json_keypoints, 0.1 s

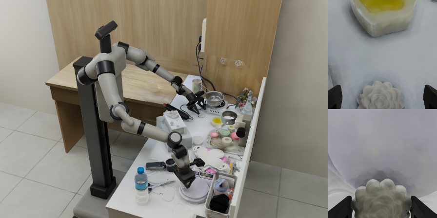R 545 -315 75, 8 7 -99, 78 -63 1, 48. L 439 360 44, 75 -29 -60, -36 -93 0, 67. Camera 863 -1439 1310, -29 77 -56, 93 36 0
{"right": {"points": [536.1, -323.6, 194.7, 518.6, -293.5, 74.9, 571.7, -336.2, 75.8]}, "left": {"points": [349.5, 394.6, 115.7, 423.6, 319.7, 43.7, 454.7, 400.8, 43.8]}}

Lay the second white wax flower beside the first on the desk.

{"right": {"points": [535.6, -325.0, 209.7, 520.1, -295.7, 90.3, 568.1, -335.0, 90.5]}, "left": {"points": [348.0, 393.7, 127.9, 421.5, 319.8, 54.1, 452.4, 401.5, 54.7]}}
